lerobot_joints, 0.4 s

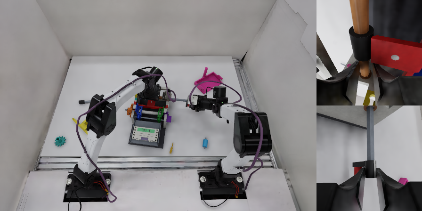R joints 0 94 45 4 -50 -78, 387 -194 84, 44 77 -45, 81 -13 58, 18. L joints -37 130 116 -60 -5 64, 426 49 86, 28 -9 -95, -94 15 -30, 24. Camera -170 -14 946, 53 -1 -85, -1 -100 0
{"right_j1.pos": -0.3, "right_j2.pos": 94.1, "right_j3.pos": 45.0, "right_j4.pos": 4.0, "right_j5.pos": -50.5, "right_j6.pos": -78.0, "right_grip.pos": 19, "left_j1.pos": -37.2, "left_j2.pos": 130.2, "left_j3.pos": 116.3, "left_j4.pos": -59.7, "left_j5.pos": -5.4, "left_j6.pos": 63.7, "left_grip.pos": 26}

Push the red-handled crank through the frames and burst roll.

{"right_j1.pos": 2.9, "right_j2.pos": 94.0, "right_j3.pos": 41.1, "right_j4.pos": 14.5, "right_j5.pos": -47.5, "right_j6.pos": -75.5, "right_grip.pos": 0, "left_j1.pos": -37.2, "left_j2.pos": 130.2, "left_j3.pos": 116.3, "left_j4.pos": -59.7, "left_j5.pos": -5.4, "left_j6.pos": 63.7, "left_grip.pos": 25}
